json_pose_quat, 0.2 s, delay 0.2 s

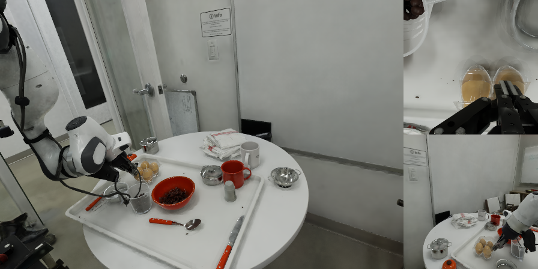R 590 192 75, 45 8 -89, -16 99 1, 0. Camera 133 -518 585, 73 53 -43, 53 -84 -13
{"arm": {"position": [0.590, 0.192, 0.075], "rotation": [0.236, -0.076, 0.968, 0.023], "gripper": 0.000}}

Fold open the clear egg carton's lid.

{"arm": {"position": [0.612, 0.193, 0.109], "rotation": [0.235, -0.084, 0.968, 0.020]}}
